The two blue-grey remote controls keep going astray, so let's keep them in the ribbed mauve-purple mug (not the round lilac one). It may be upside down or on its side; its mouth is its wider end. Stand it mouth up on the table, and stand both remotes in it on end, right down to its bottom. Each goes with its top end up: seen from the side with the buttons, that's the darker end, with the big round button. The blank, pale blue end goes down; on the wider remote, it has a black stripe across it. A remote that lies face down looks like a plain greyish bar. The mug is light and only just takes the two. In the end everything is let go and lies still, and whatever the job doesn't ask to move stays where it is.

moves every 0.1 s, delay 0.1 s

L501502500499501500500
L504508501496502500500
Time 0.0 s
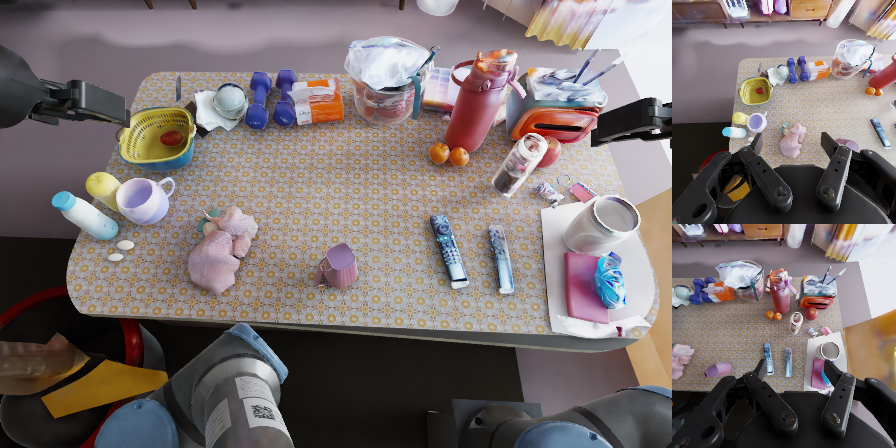C564 R589588323501590544600500497087 L422584329502587549600500495087

L509516502492505500500
L515525504488507500500
L520533504485510500500
L526540504481513502500
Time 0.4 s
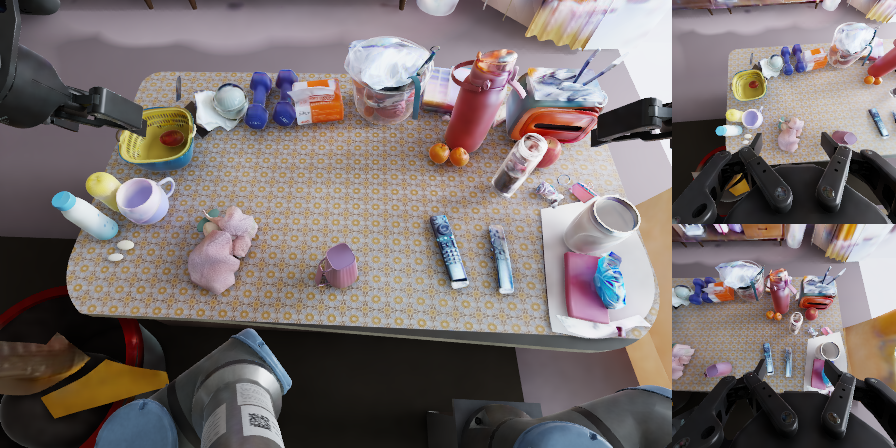C564 R589588323501590544600500497087 L426590330505592539599499488087

L531545502478516504500
L537550500475519507500
L541553498474521510500
L545554495474524513500
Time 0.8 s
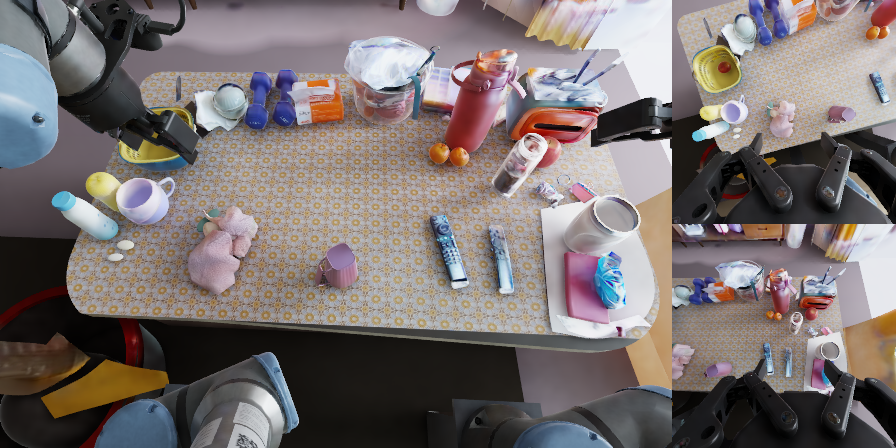C564 R589588323501590544600500497087 L439609330504600506594498466087

L548555493474526516500
L550554490475529519500
L551552488477531523500
L552549486479533525500
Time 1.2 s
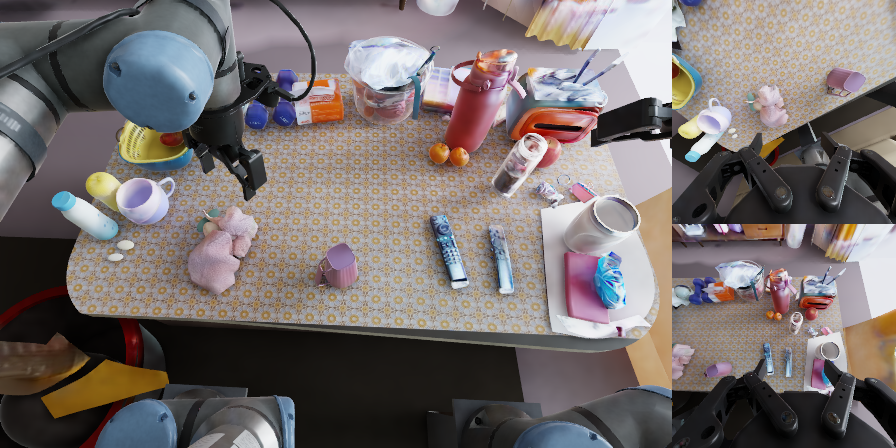C564 R589588323501590544600500497087 L457629327478595477576502435087

L553547486482534526500
L553544486485535526500
L554541485488536526500
L554538483491536526500
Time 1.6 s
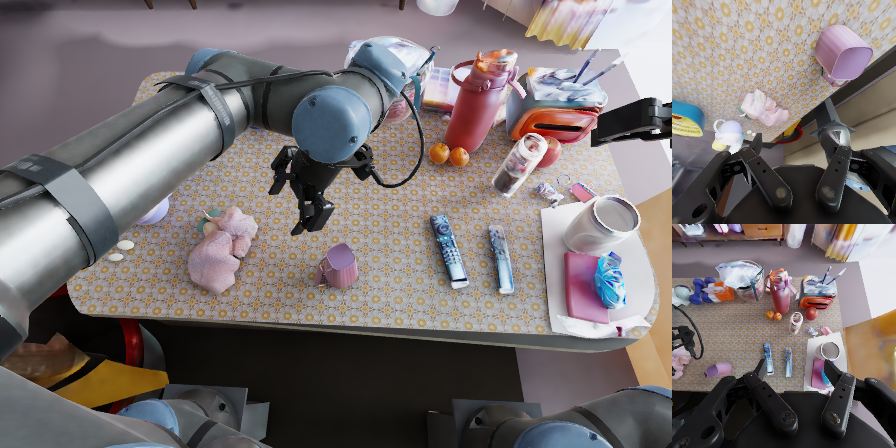C564 R589588323501590544600500497087 L474644323443579475545504411087

L554536483494535524500
L551533482496532522500
L547529483497529519500
L542525483498526516500
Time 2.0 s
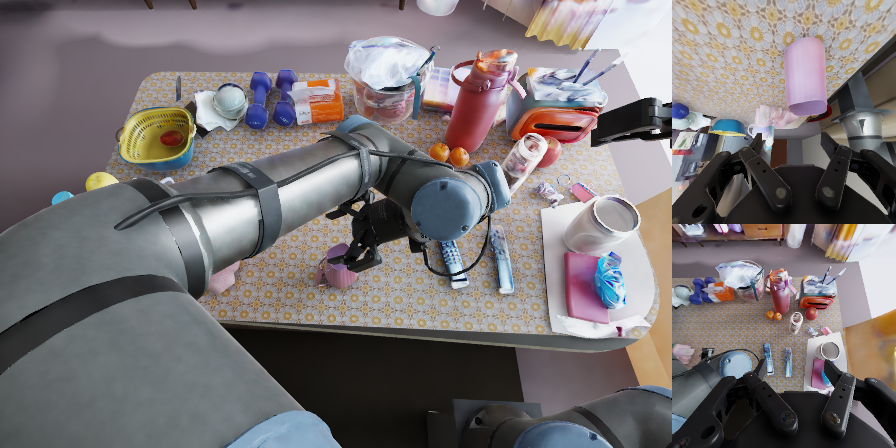C564 R589588323501590544600500497087 L495658316416554504497503400087

L535520485499522512500
L526516487500516509500
L516510492500509506500
L507505497500504503500
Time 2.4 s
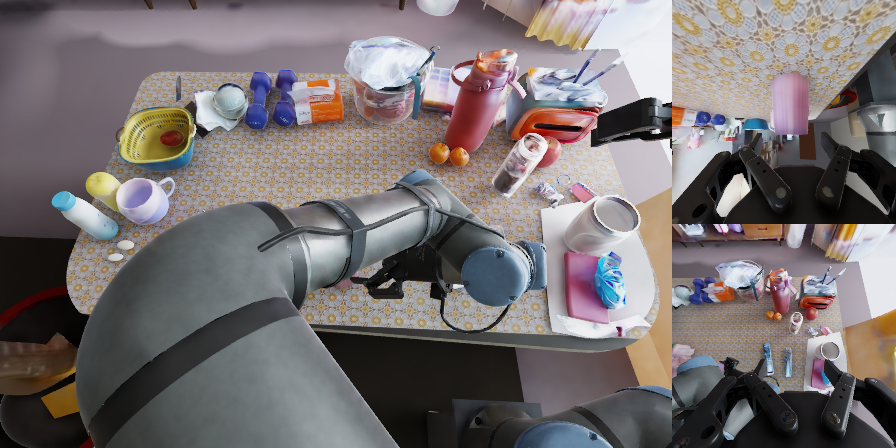C564 R589588323501590544600500497087 L505663311413543521476500403087

L502501500
hold
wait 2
L497504501
L493509502
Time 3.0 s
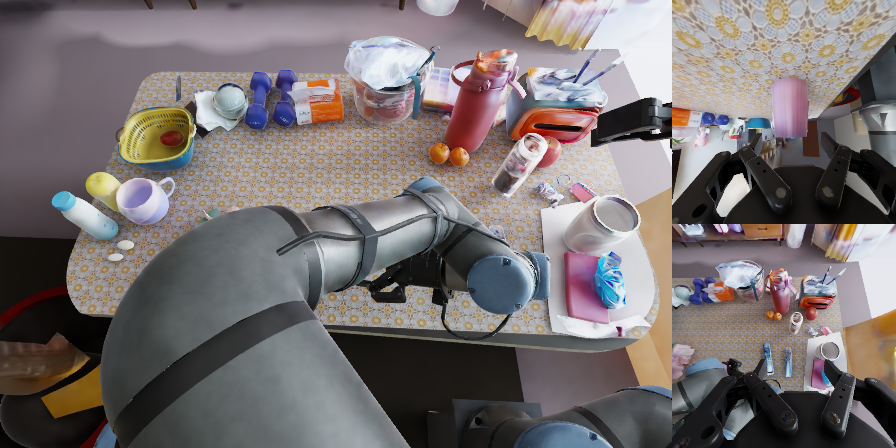C564 R589588323501590544600500497087 L506664311412542523474500403087

L490513503
L489513503
L490511503
L490511503
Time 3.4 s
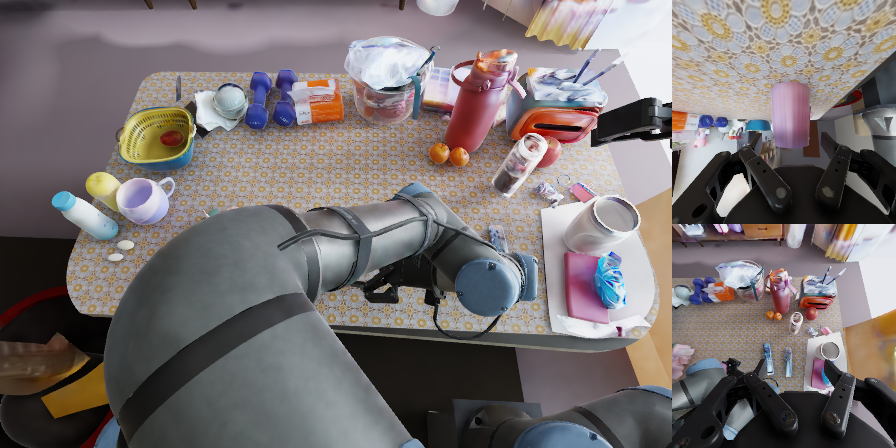C564 R589588323501590544600500497087 L503668312412542524474500403087

L490512503
L489513503
L489513503
L493509502
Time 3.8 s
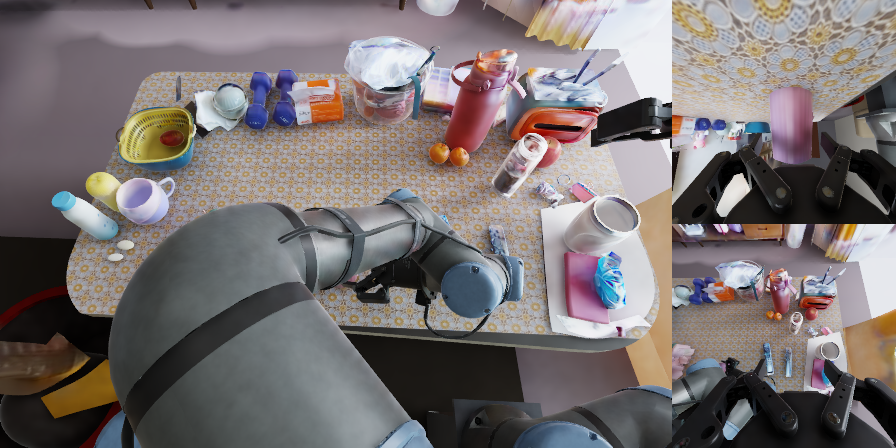C564 R589588323501590544600500497087 L499673313412542524474500403087

L493506502
L493504502
L494503502500500500460
L498501501500500500460
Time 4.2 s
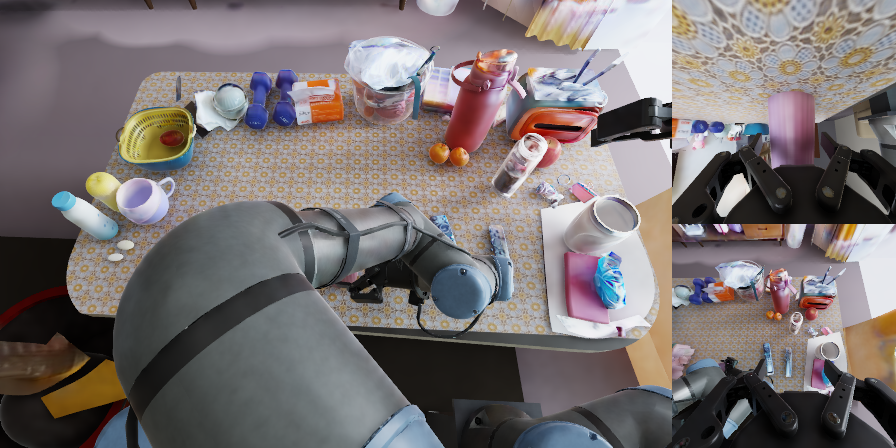C564 R589588323501590544600500497087 L496675313412542523474500403087

L500499501500500500460
L500499501500500500460
L500499501500500500460
L500499500500500500460
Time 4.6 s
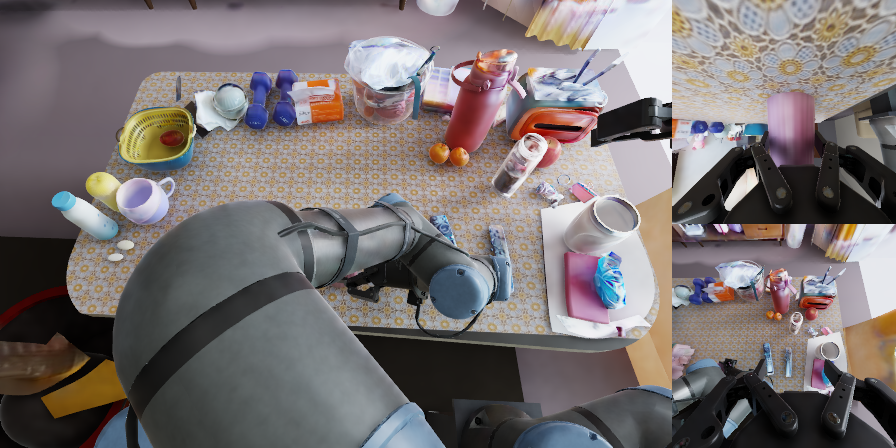C564 R589588323501590544600500497087 L496675313412542523474500403068

L500500500500500500460
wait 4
L500495500499500498490
L500490500497501497490
L499488500492502492490
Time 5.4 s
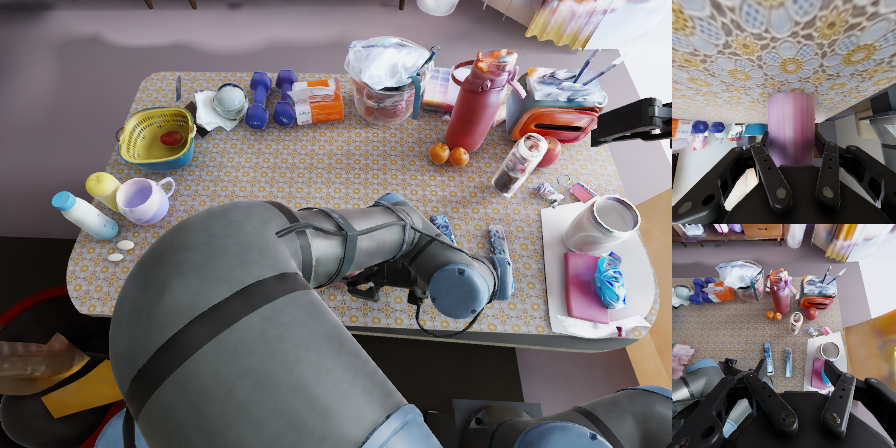C564 R589588323501590544600500497087 L496673314413544523474499404068

L499491500487504489490
L499492501484504486490
L500493500483505486490
L500494500483504486490
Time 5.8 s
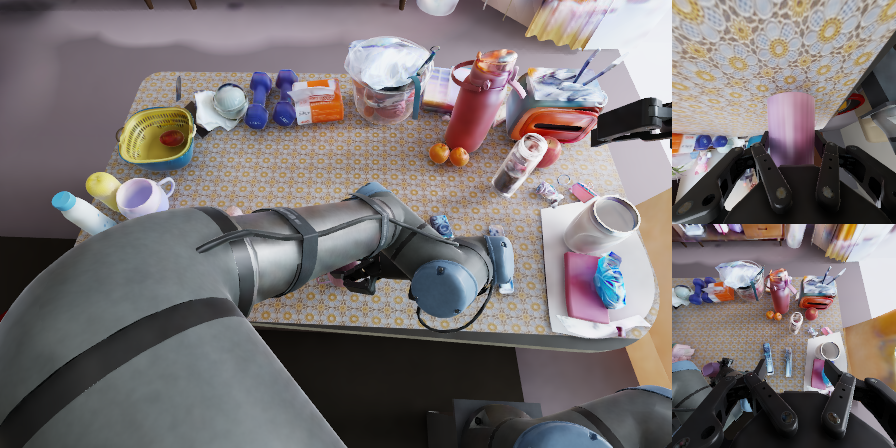C564 R589588323501590544600500497087 L496670314422560518468487406068

L500496500484505486490
L499497500484504486490
L499498500484505486490
L500500499483505486490
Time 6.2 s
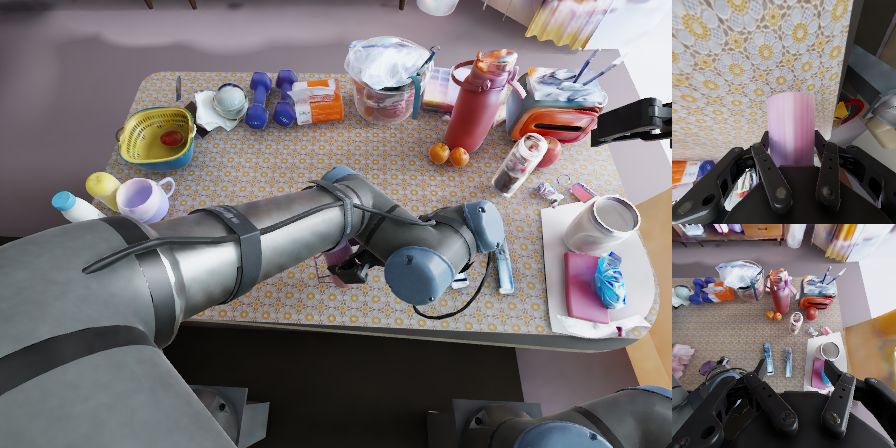C564 R589588323501590544600500497087 L496669314434574510460476411068

L501501499484505486490
L500503499484504486490
L500503500484504486490
L500505499483505485490
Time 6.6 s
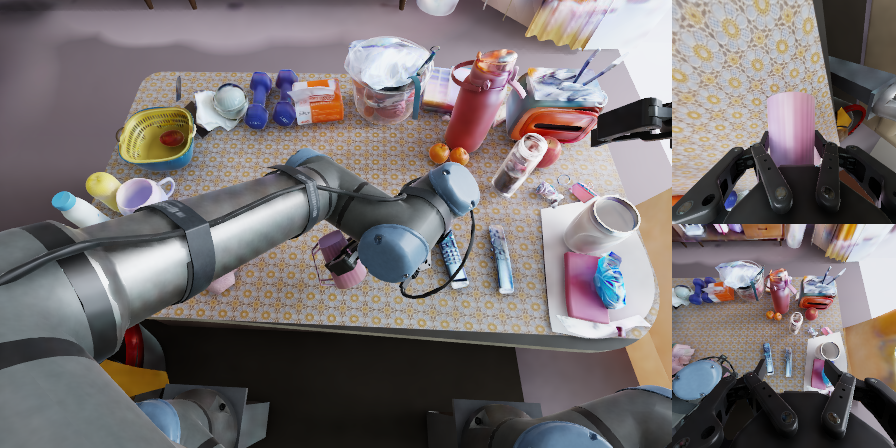C564 R589588323501590544600500497087 L496669314451587495449466421068

L501505499483505485490
L501507499484505485490
L501507499484504486490
L501509499484505486490
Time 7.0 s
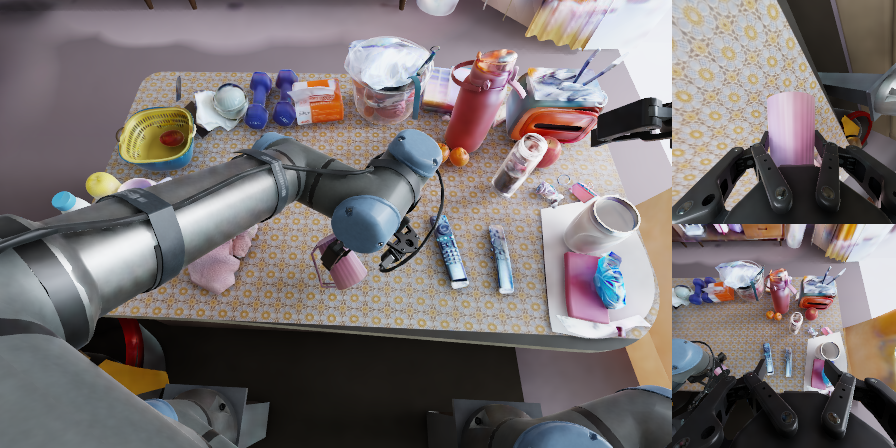C564 R589588323501590544600500497087 L497671314467592480437463432068

L501510499483505486490
L501512499483505486490
L502512499483504486490
L502513498484504486490
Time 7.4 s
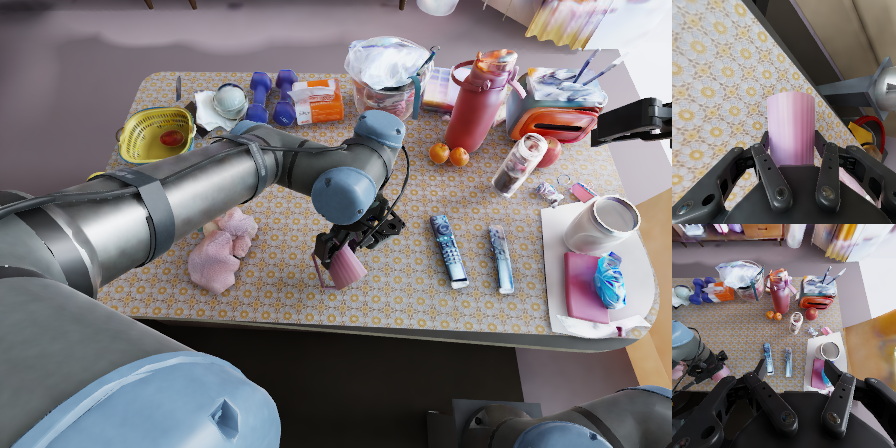C564 R589588323501590544600500497087 L497675314480591464428462443068

L501513498485504487490
L501510498490503491490
L501509499491503492490
L501509499491503492490
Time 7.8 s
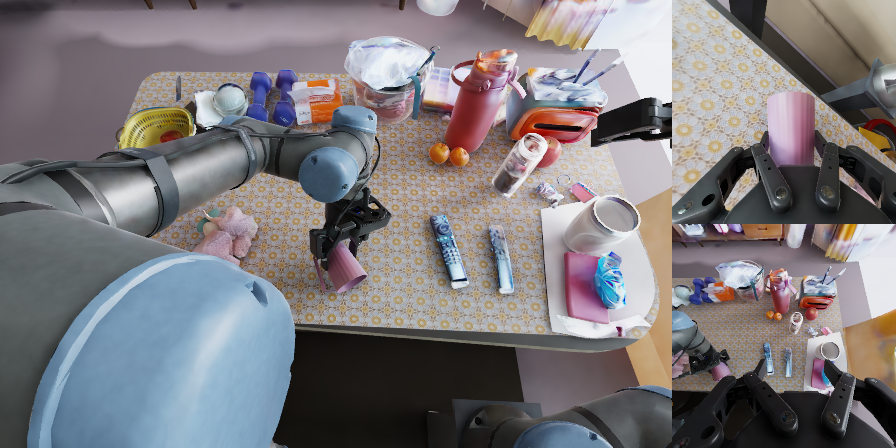C564 R589588323501590544600500497087 L498679313492586450419465453068

L500510499489503491490
L501506499493501495490
L501506499497500498490
L501506500499500499490
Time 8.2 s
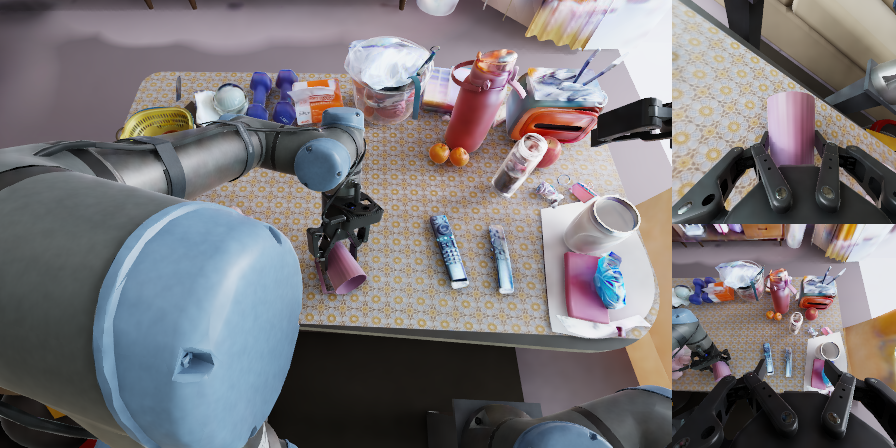C564 R589588323501590544600500497087 L498681313497582443416467458068

L500506499
L500505499
L500504499
L500503499500500500520
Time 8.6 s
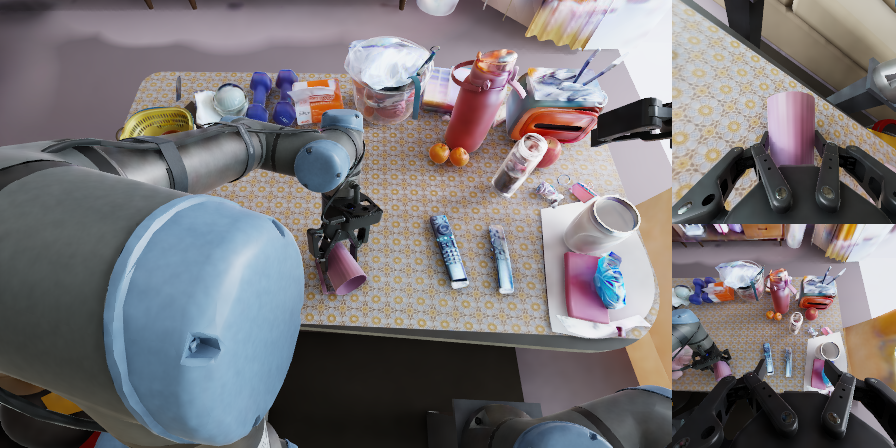C564 R589588323501590544600500497087 L498683313498582442415468458068

L500502499500500500520
L500502499500500500520
L500501499499500500516
hold
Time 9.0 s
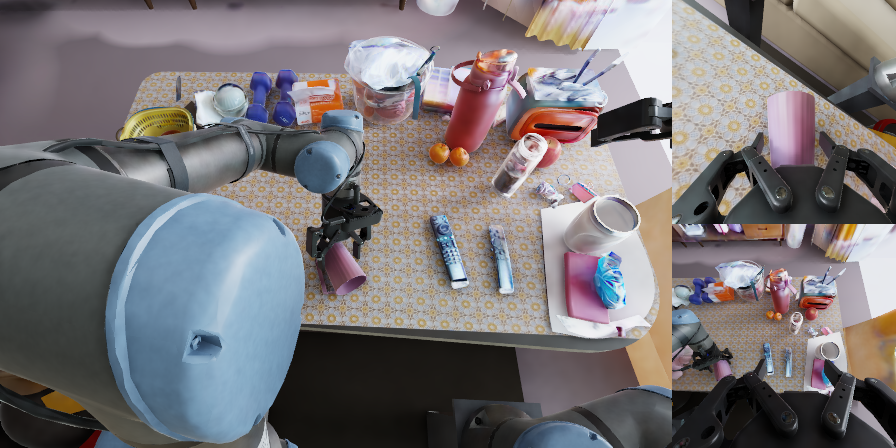C564 R589588323501590544600500497087 L498683313498582442415468458086

hold
hold
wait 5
L500501499506502503500
L501501498512505506500
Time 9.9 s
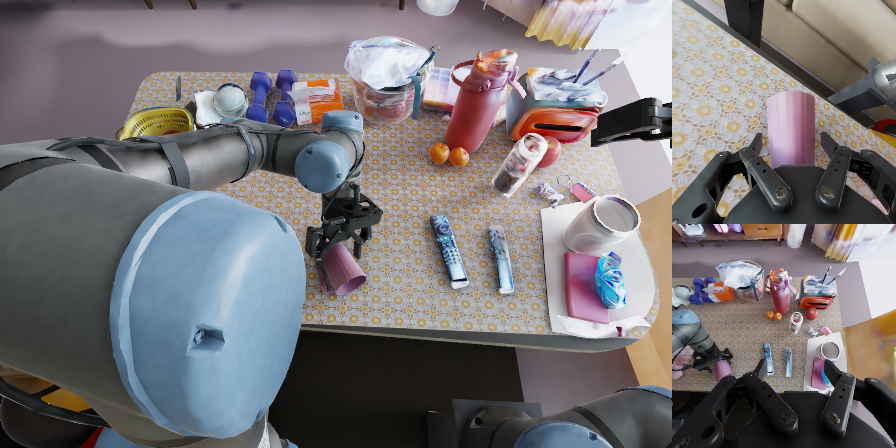C564 R589588323501590544600500497087 L498683313497582443415468458087

L501500497517507509500
L501499497517507508500
L500499497517506508500
L500500497517506508500
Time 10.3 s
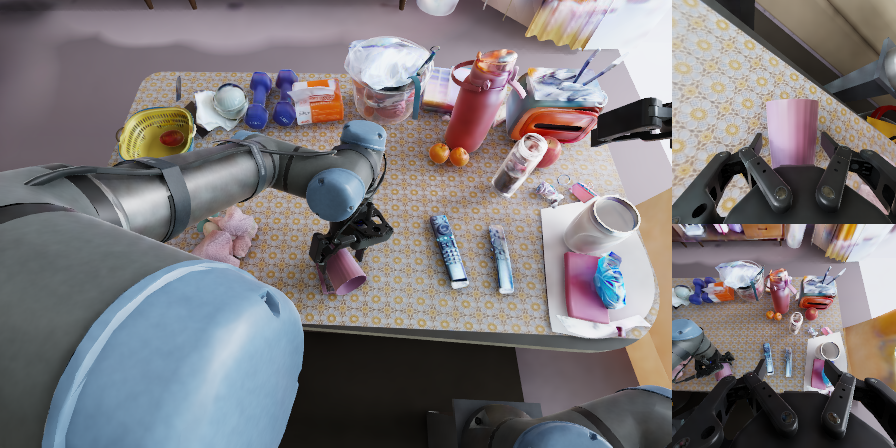C564 R589588323501590544600500497087 L498684312484591462415467458087

L500499499511504505500
L501499499510504505500
L501499499510504504500
L501500498511504505500
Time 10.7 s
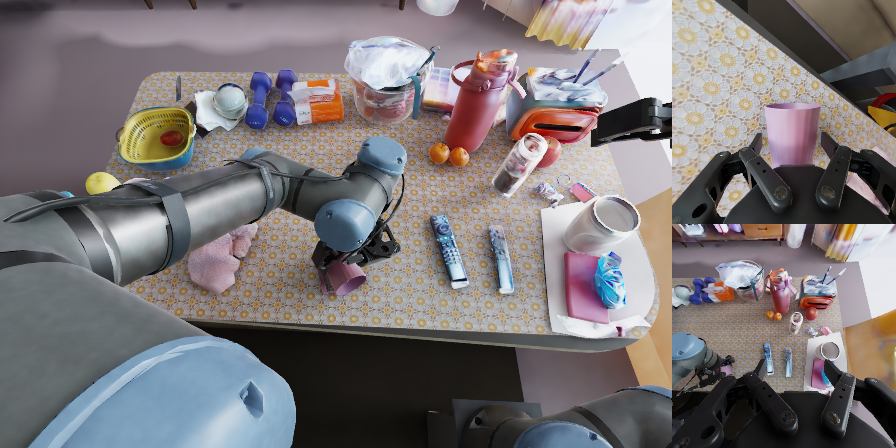C564 R589588323501590544600500497087 L498684312477594474415467458087

L500499498511504505500
L500499498511504506500
L500499498512505506500
L500499498511504505500
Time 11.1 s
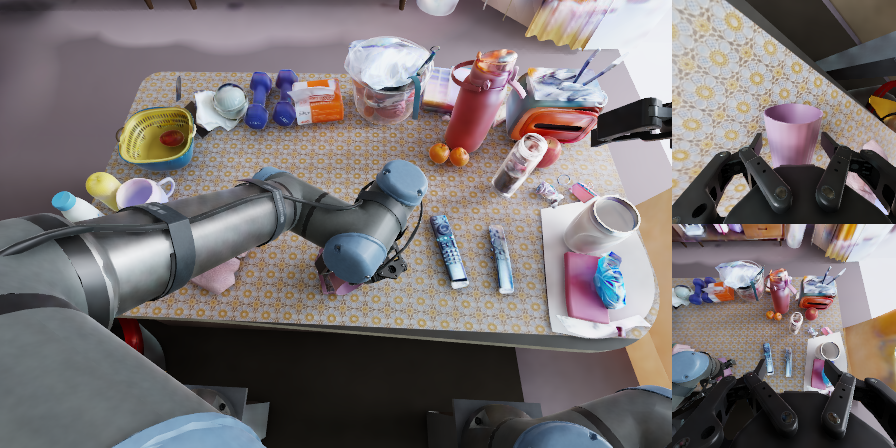C564 R589588323501590544600500497087 L499684312469594489415467458087

L501499498512505505500
L501499498511504505500
L501499499511504505500
L500499499511504505500
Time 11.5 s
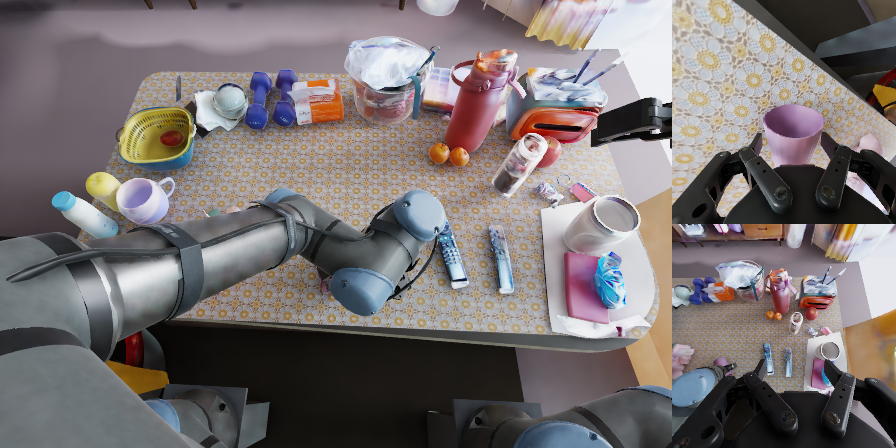C564 R589588323501590544600500497087 L499683311462592506415468458087

L500500498511505506500
L500500498507503504500
L500500499503501502500
hold
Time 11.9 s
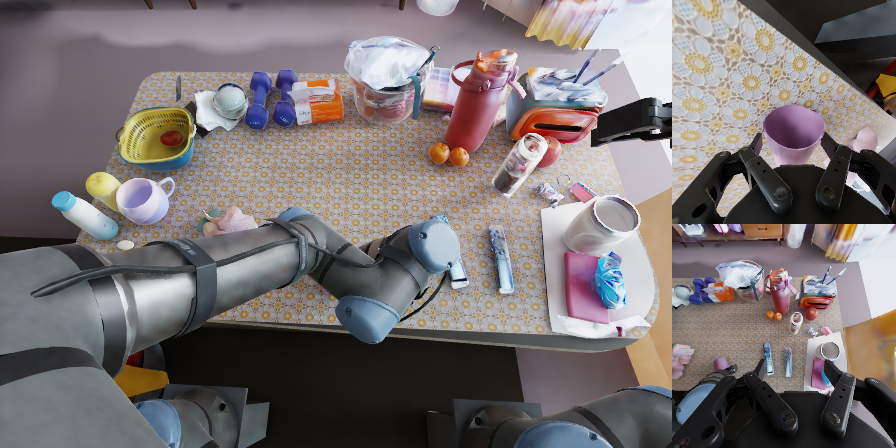C564 R589588323501590544600500497087 L499683311458589516415467458087

hold
L499500500
L498500501
L498500501500500500460
L499500501500500500460
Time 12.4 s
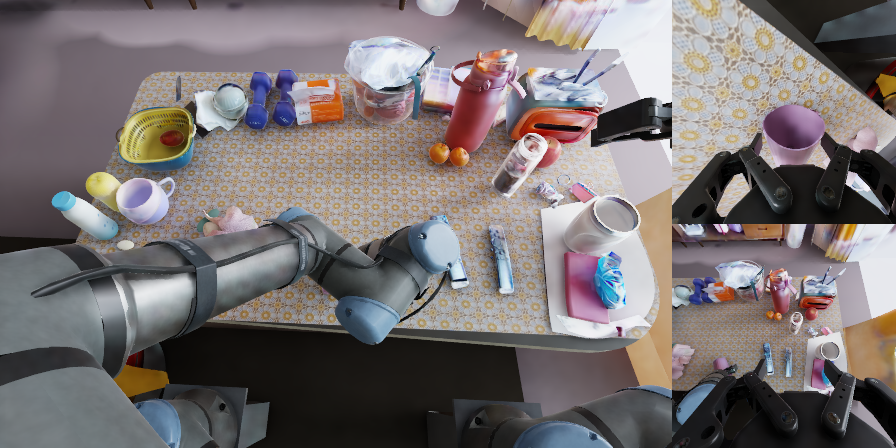C564 R589588323501590544600500497087 L499683311458589516415467458087

L499500500500500500460
L500500500500500500460
L500500500500500500460
L500500500500500500460
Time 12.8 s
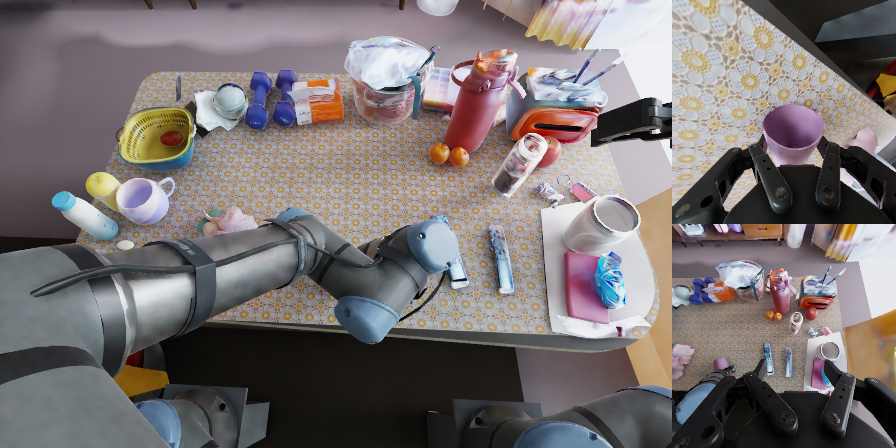C564 R589588323501590544600500497087 L499683311458589516415467458071

L500500500500500500460
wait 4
L500494500498500499490
L500488500496500498490
L501483500489500494490
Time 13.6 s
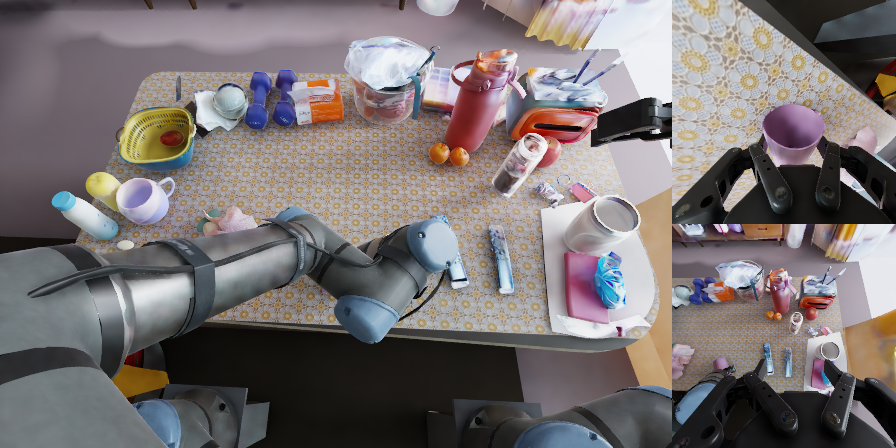C564 R589588323501590544600500497087 L499682311458590514415467459071

L501483499484500491490
L501483500480500489490
L501484499480501490490
L502485500481501490490
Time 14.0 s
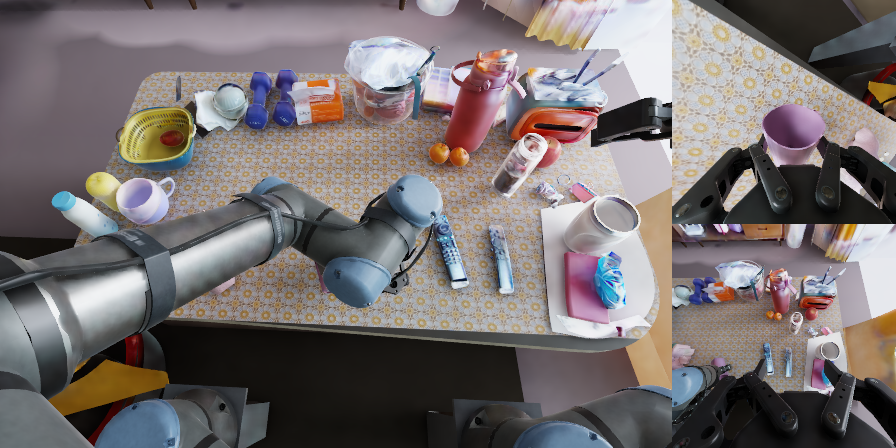C564 R589588323501590544600500497087 L499677310468595496412469465071

L502487499481500490490
L501488500480500489490
L501490500480500490490
L501492500480500490490
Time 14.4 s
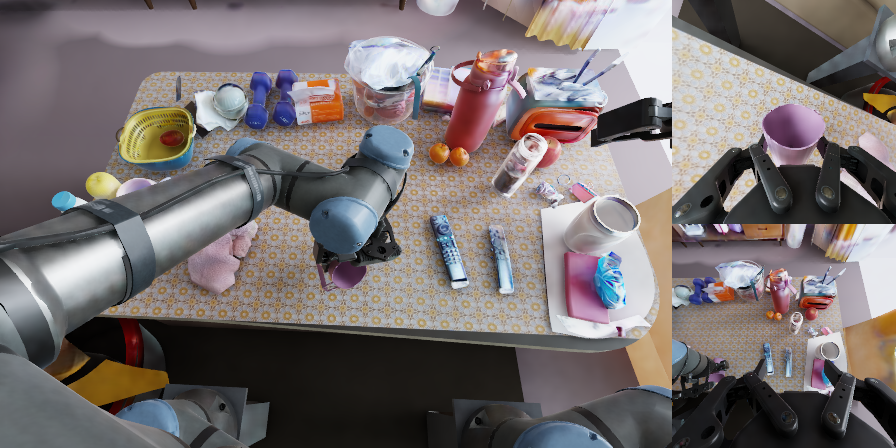C564 R589588323501590544600500497087 L499672310482594470407474474071

L501493500480500490490
L500495500480500489490
L500496501480500489490
L500497501480500490490
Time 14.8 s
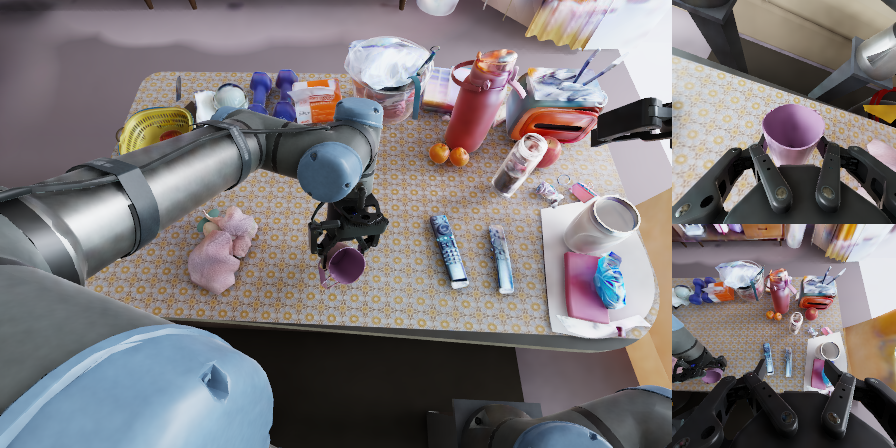C564 R589588323501590544600500497087 L499670310492586450404480479071

L501498501480500490490
L501500501480500490490
L500502501480500490490
L500503501482500491490
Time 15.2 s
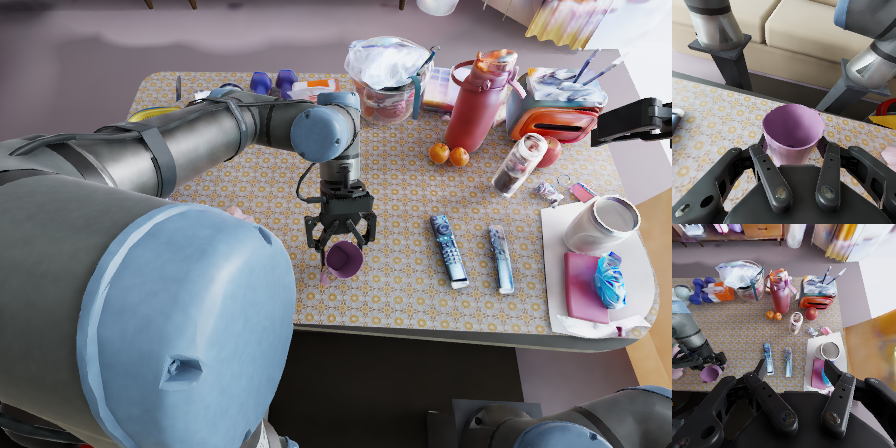C564 R589588323501590544600500497087 L499669310503571430402487484071

L500504501484500492490
L500504501487500493490
L500502501492500496490
L500502501494500497490
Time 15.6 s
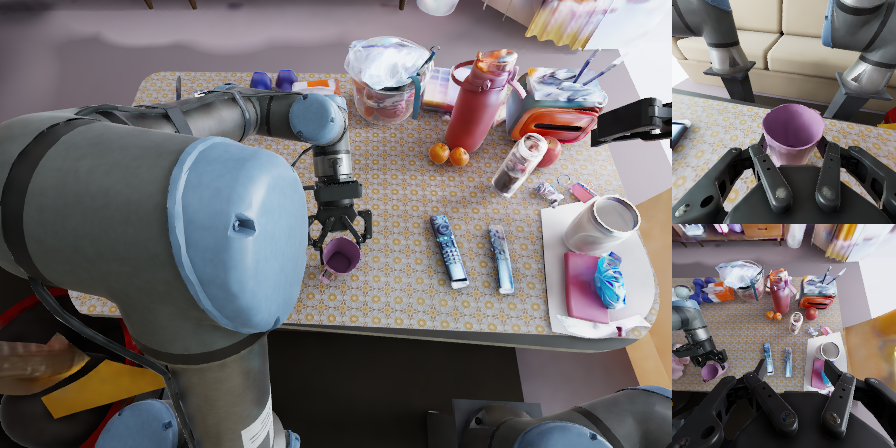C564 R589588323501590544600500497087 L499671310509556418401494485071

L500502501494500497490
L500503501492500495490
L500503500492500496490
L500503501493500497490
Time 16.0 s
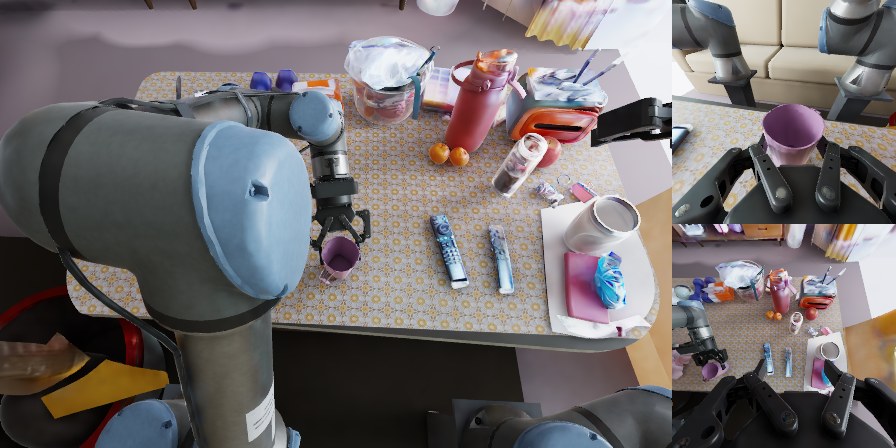C564 R589588323501590544600500497087 L499671310511548413401498486071

L500502501495500498490
L500502501
hold
L501503500
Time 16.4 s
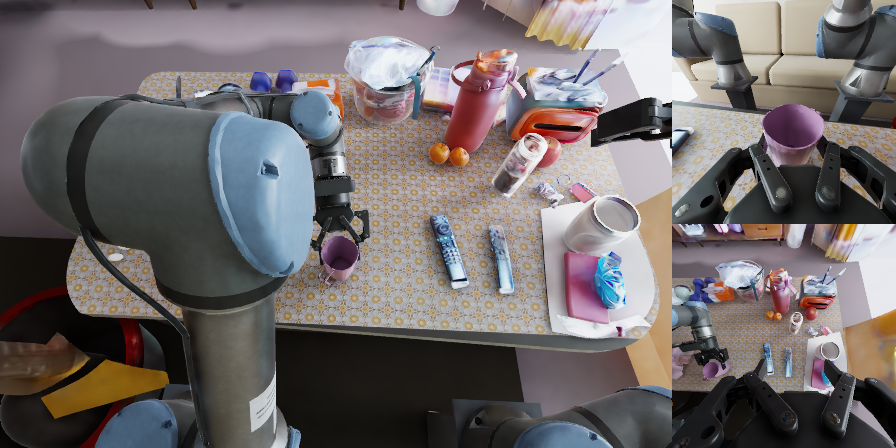C564 R589588323501590544600500497087 L499672310512543411401499486071

L501503500
L500504500499500499490
L500502500
L500502500
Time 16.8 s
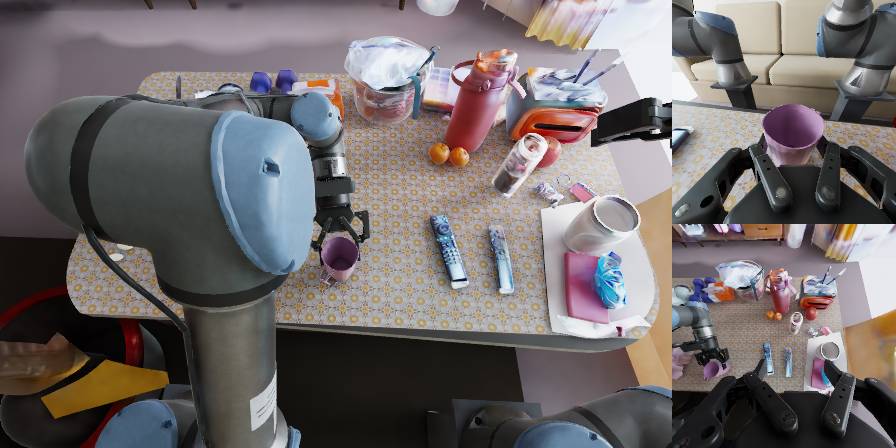C564 R589588323501590544600500497087 L499673310513542410401500486071

L501502501
L500503500
L500502500500500500517
L500501500500500500517
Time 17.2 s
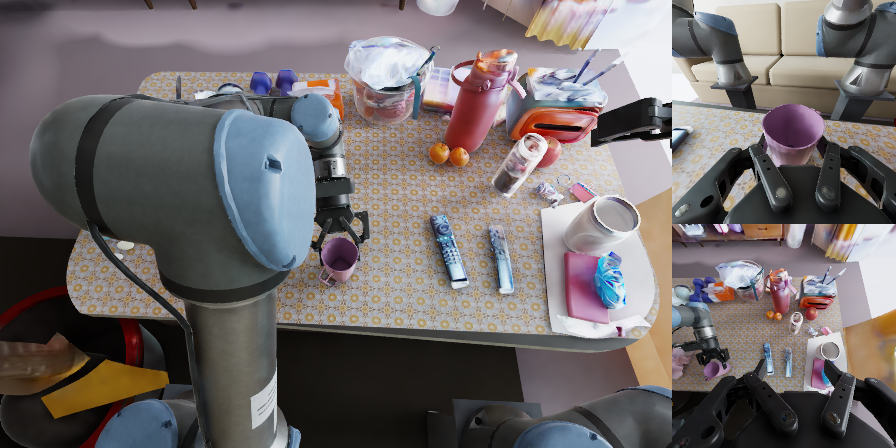C564 R589588323501590544600500497087 L499674310513542410401500486071

L500501500500500500517
L500501500500500500514
hold
hold
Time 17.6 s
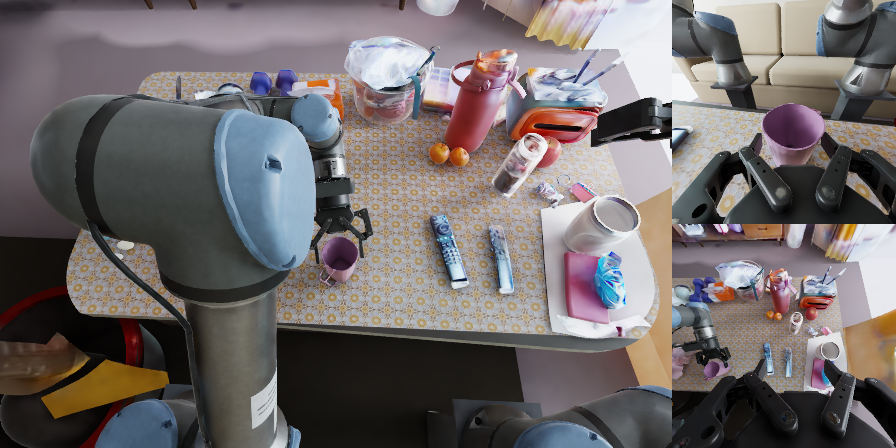C564 R589588323501590544600500497087 L499674310513542410401500486088

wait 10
L499487513
L497461534
L495449543
L496465528
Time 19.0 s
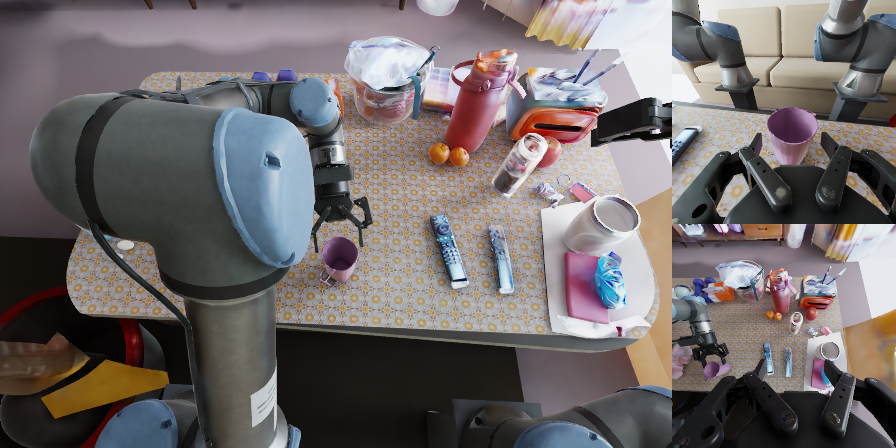C564 R589588323501590544600500497087 L498663320513542410401500486088

L498489508
hold
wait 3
L504503502502501501500
L515512507507504503500
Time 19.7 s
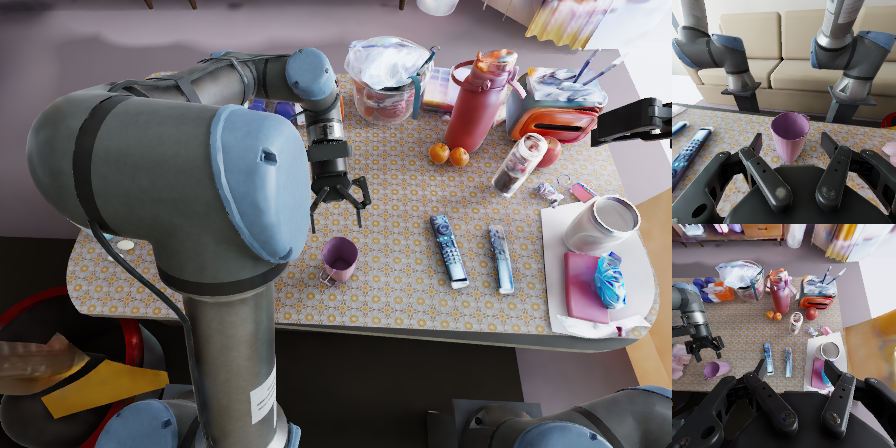C564 R589588323501590544600500497087 L498661322513542410401500486088

L532524515515507506500
L552533523522510509500
L572537529529511509500
L592536530533511507500
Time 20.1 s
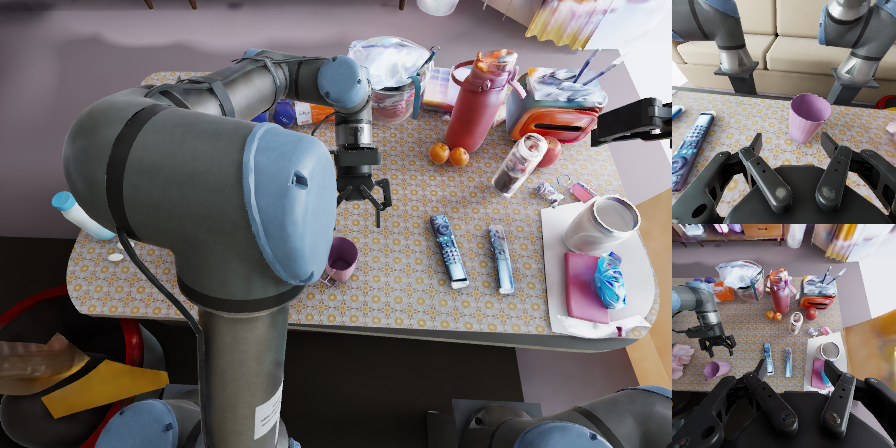C564 R589588323501590544600500497087 L510670328501560420400494495088

L608531527536510504500
L620522519536508500500
L625512509535506496500
L622502498531503493500
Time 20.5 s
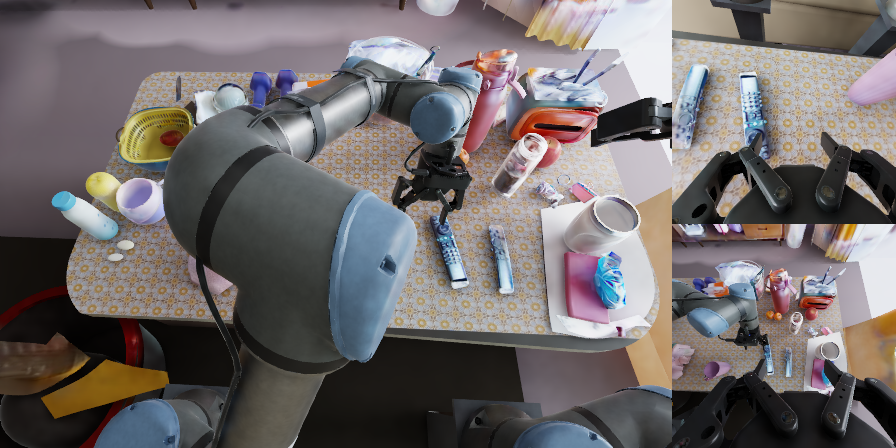C564 R589588323501590544600500497087 L549680337490588454401490502088

L609495489525502491500
L587492486519501491500
L555494488511501494500
L525497494505500497500
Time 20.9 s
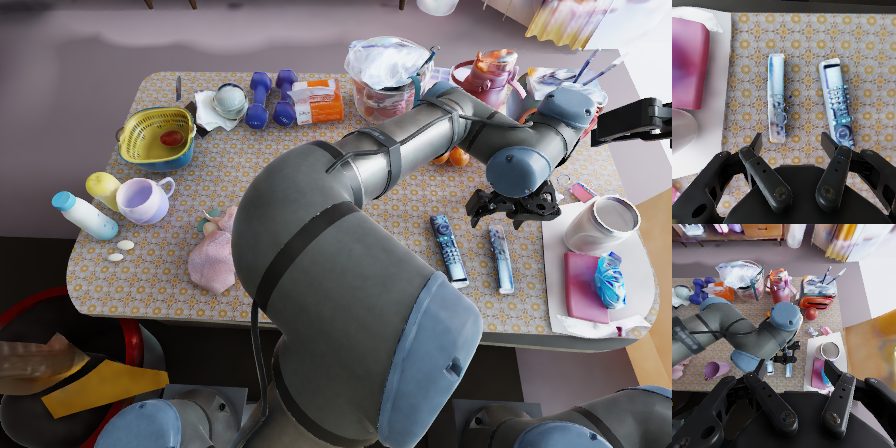C564 R589588323501590544600500497087 L589679334499599485400499503088

L506499499
hold
L501498500
L501498500
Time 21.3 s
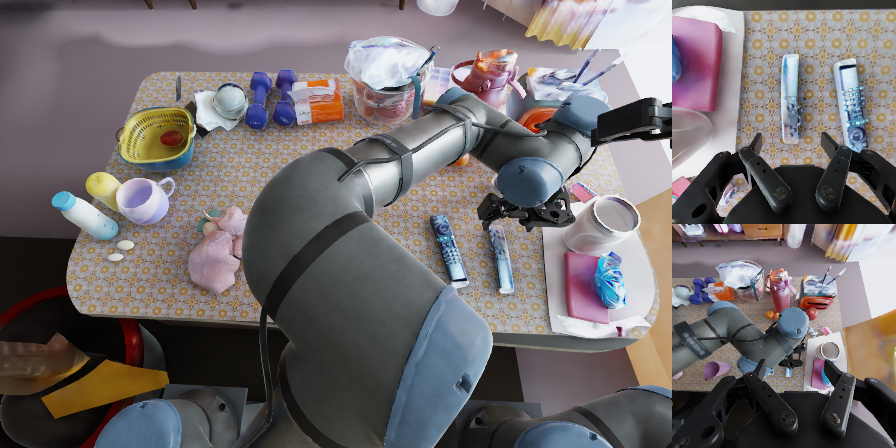C564 R589588323501590544600500497087 L590678334500599486400500503088

L501498500
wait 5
L500506500500500500462
L500512499500500500462
L499518499500500500463
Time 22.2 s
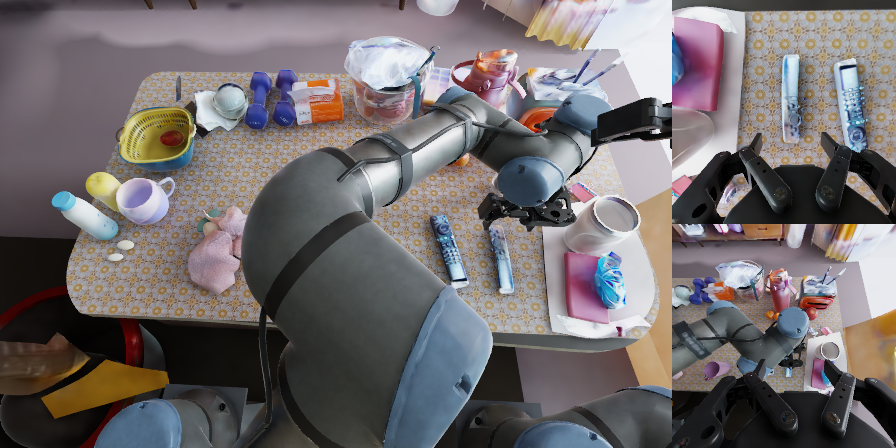C564 R589588323501590544600500497087 L590679334500599486400501503073

L499521498500500501477
L499520498500501501492
L499518499
L499516499
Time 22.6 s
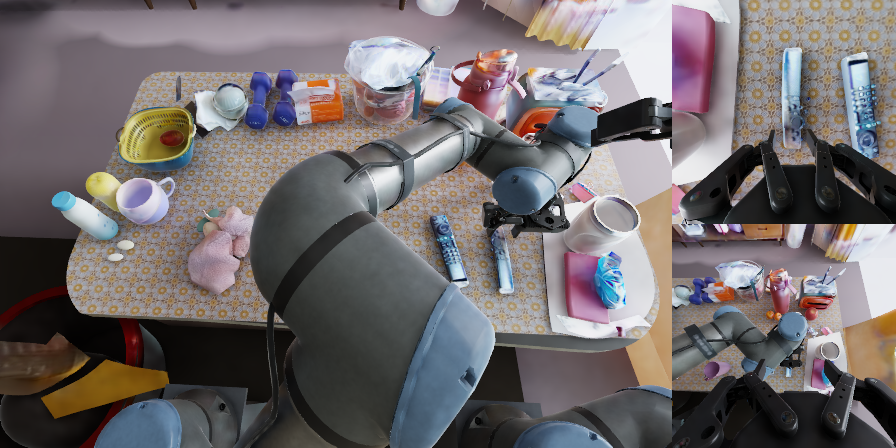C564 R589588323501590544600500497087 L590684334500599486400500503050

L499512499
L499509499
L499506499499500500460
L499505499500500500460
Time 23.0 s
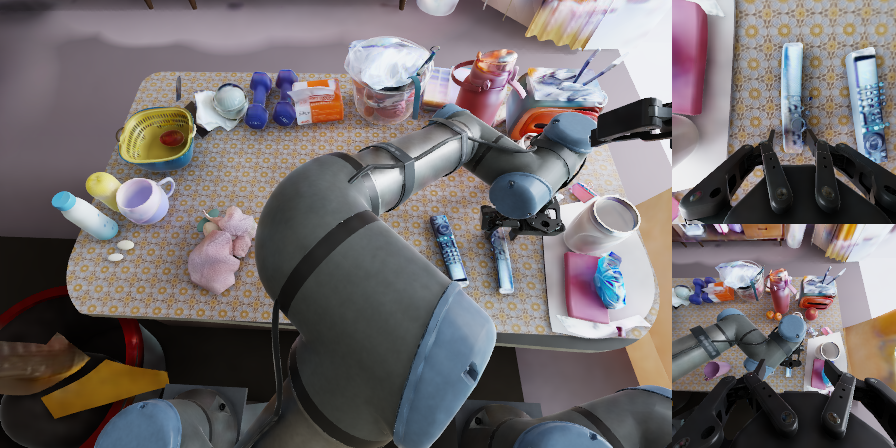C564 R589588323501590544600500497087 L590687334500599486400500504050

L499504499500500500460
L498503500500500501464
L499502500500500501471
L499502500500500500471
